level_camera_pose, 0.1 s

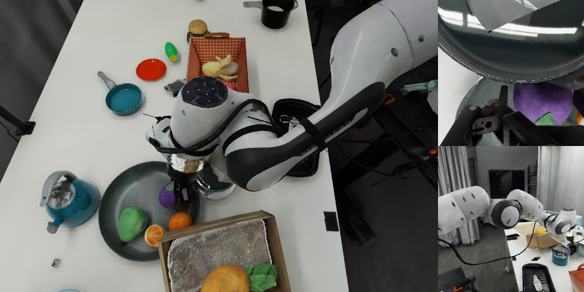R -108 635 191, -26 95 -18, 20 -12 -97, 74. Camera 677, 0 89 45, 100 0 0
R473659298474595482520488403074

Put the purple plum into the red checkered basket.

R473658298474595483521488403074
